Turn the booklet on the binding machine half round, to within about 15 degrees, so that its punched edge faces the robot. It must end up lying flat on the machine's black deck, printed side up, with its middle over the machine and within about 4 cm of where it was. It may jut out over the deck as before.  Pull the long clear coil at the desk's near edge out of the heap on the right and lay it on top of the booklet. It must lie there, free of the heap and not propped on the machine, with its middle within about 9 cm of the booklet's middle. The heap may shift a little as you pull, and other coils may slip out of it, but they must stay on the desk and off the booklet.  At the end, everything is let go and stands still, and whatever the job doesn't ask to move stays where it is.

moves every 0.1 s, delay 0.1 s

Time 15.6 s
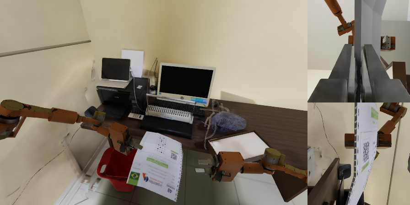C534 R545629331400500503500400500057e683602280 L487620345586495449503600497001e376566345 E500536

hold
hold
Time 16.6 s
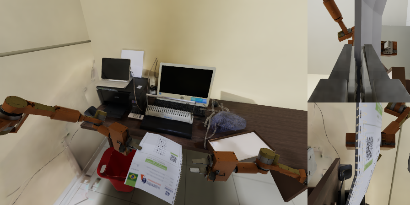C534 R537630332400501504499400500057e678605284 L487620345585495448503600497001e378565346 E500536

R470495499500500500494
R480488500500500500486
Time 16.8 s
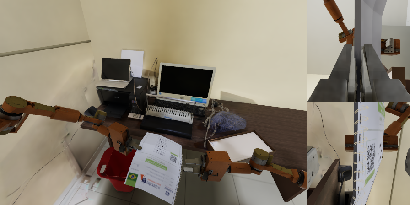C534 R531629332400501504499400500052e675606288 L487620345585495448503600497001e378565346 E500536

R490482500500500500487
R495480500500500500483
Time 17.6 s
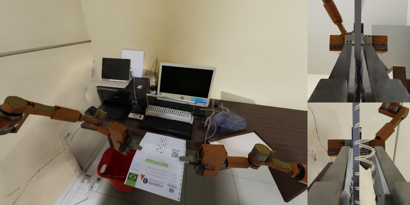C534 R527618332400501504499400501009e675603292 L487620345585495448504600498001e378565346 E500536

R500500500501500500492
R500500500500500500492
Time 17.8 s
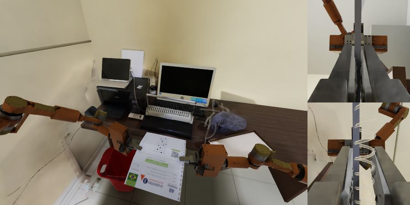C534 R527618332400501504500400501009e675603292 L487620345585495448504600497001e378565346 E500536

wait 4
L500500500500500500514
L500500500500500500507
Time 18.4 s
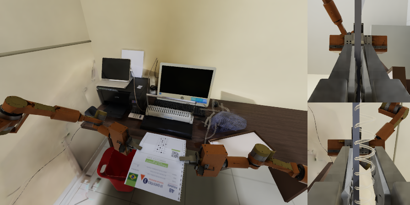C534 R527618332400501504499400500009e675603292 L487620345585495448503600497009e378565346 E500536

hold
hold
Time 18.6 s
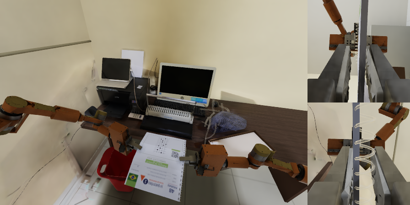C534 R527619332400501504499400500009e675603292 L487620345585495448503600497007e378565346 E500536

hold
hold
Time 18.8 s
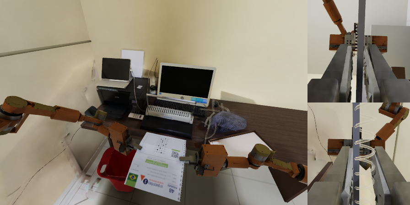C534 R527619332400501504499400500009e675603292 L487620345585495448503600497006e378565346 E500536

hold
L499500501500500500516
L498500501500500500516
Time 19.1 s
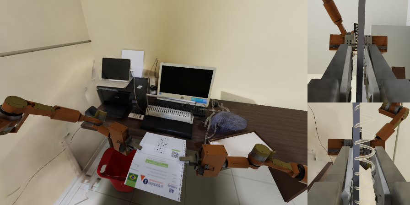C534 R527619332400501504499400500009e675603292 L487620345585495448504600497018e378565346 E500536

L487500507500500500514
L477500513500500500510e497492501
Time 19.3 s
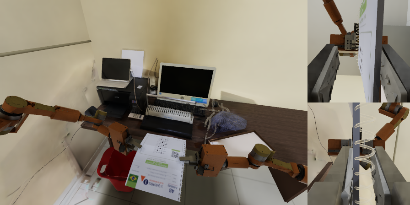C534 R527619332400501504499400500009e675603292 L486619346585495448504600497029e378564346 E500536

R498502505500504500492 L466499520500499500506e494491501
R497504510500508499492 L458498525
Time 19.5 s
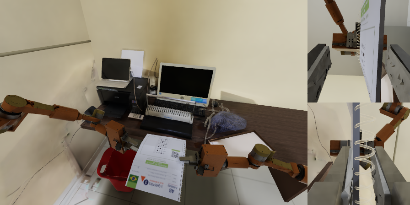C534 R527619333400501507499400501009e675603291 L479619350585495448504600497034e376563346 E500536

R495507518500514499492 L457499525500500501505
R493510525500519499492e494508498 L460499523
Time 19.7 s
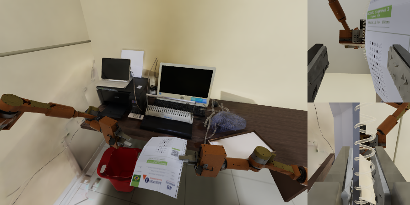C534 R526620337402502517498400501009e675604291 L470618356585495448504600497038e374563346 E500536

R492512526499521498492 L473499516
R492512526499522498492 L485500509
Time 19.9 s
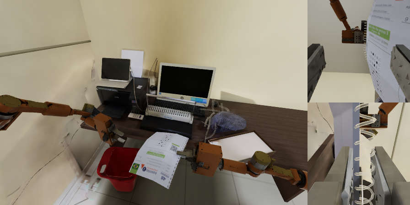C534 R525624343406504533497400503009e673605292 L462618361586495449504600497039e372564345 E500536

R492512527499522498492 L492500504e505497502
R491511527499521499492 L498501500e507495503
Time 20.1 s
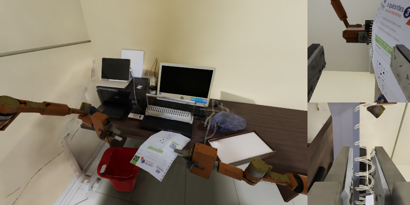C534 R524626349413505549496400503009e669608295 L460619361586496449503600497039e372563345 E500536

R491511526500521499492e467534495
R491512526499522498492e461542485
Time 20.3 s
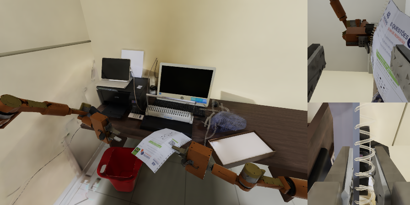C534 R522627355422505562496400503009e662614295 L460618362586495449504600497039e373563345 E500536

R491511525499522500492
R491509524500522501492
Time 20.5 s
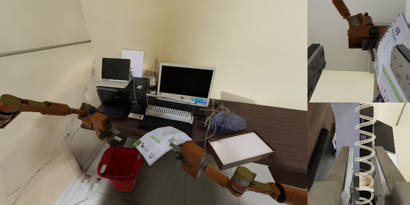C534 R521630360431507572495400505009e655621293 L460618362586495449503600497039e373563346 E500536

R491507523501522501492
R491505523501522501492
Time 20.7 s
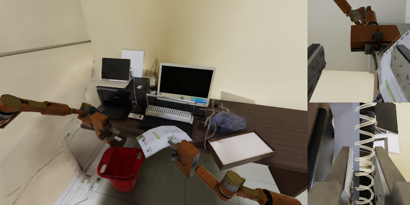C534 R520632367448506585497400505009e640630289 L460618362586495449504600497039e373563346 E500536

R491504523501522501492e436530479
R490504523502522501492e433524480
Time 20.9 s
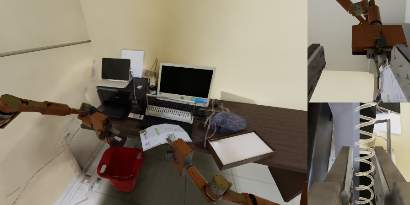C534 R518633373464504593498400504009e627637286 L460618362586495449503600497039e373563346 E500536

R490505523502522501492
R490504522502522501492
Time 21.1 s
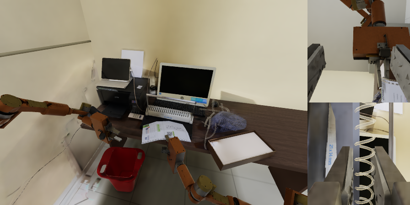C534 R517635378480503598499400503009e612640283 L460618362586495449503600497039e373563346 E500536

R491506523502519501492 Le505497502
R493510522501516501492 Le505497502
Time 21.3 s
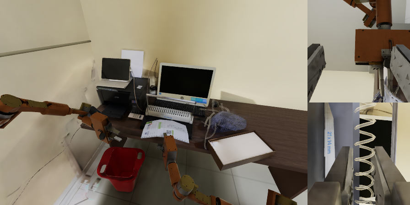C534 R515636382495501600501400501009e599641283 L460619361586496449503600497039e374562346 E500536

R497516520501510500492
R500522518501505500492
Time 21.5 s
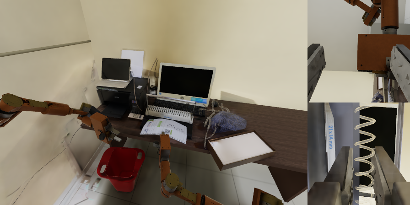C534 R514639387504501600502400500009e591640284 L460619361586496449503600497039e374562346 E500536

R503525515
R502526511
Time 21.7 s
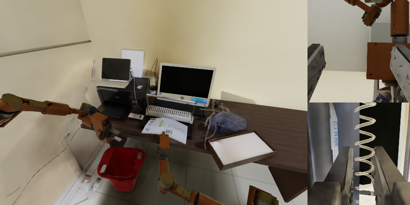C534 R517645391507500600501400500009e589639285 L460619361586496449503600497039e374562346 E500536

R502525508
R501522506
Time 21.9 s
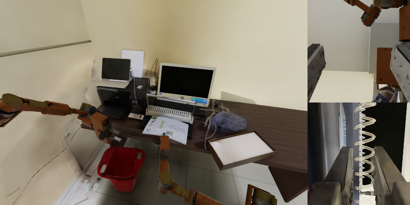C534 R517649393506500600501400500009e588639286 L460619362586496449503600497039e374562346 E500536

R501518504
R500515502
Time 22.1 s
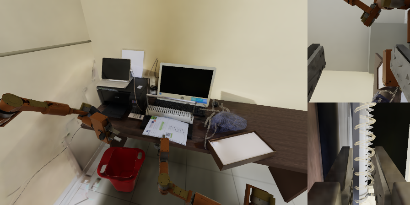C534 R516655393506500600501400500009e587638286 L460619362586496449503600497039e374562346 E500536

R500509501
R500505501
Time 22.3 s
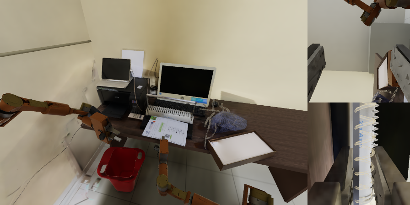C534 R516657393506500600501400500009e586638286 L460619362586496449503600497039e374562346 E500536

R500502500500500500514
R500500500500500500512
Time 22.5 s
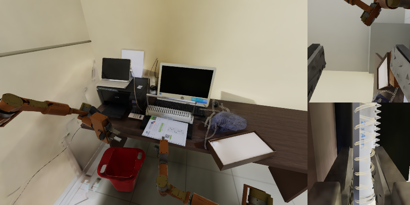C534 R516658394506500600501400500018e586638286 L460619362586496449503600497039e374562346 E500536

hold
hold
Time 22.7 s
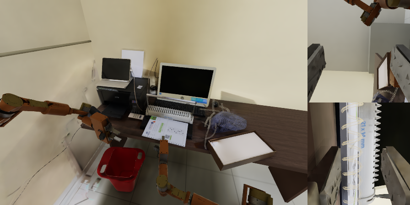C534 R516658394506500600501400500022e586638286 L460619362586496449503600497039e374562346 E500536

hold
hold
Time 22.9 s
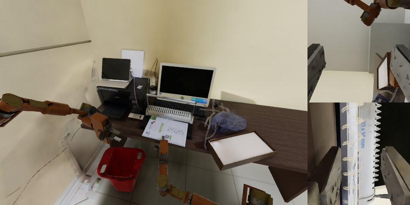C534 R516658394506500600501400500022e586638286 L460619362586496449503600497039e374562346 E500536

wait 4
R500500495
R500500490
R501498480499500501500
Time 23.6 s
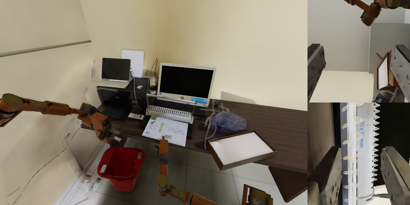C534 R516657392506500600501400500022e587639284 L460619362586496449503600497039e374562346 E500536

R502497471498500502500
R510488473494502508500
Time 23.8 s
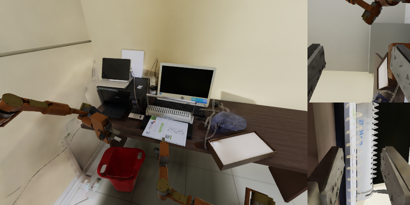C534 R516656386505501600503400501022e589641281 L460619361586496449503600497039e374562346 E500536

R516478478491503513500
R522470483489504517500
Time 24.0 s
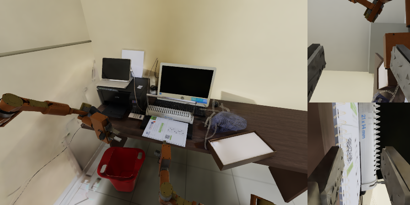C534 R519651381507508599512401507022e592643277 L460619361586496449503600497039e374562346 E500536

R525464486487505520500
R527468488488507520500e506502493
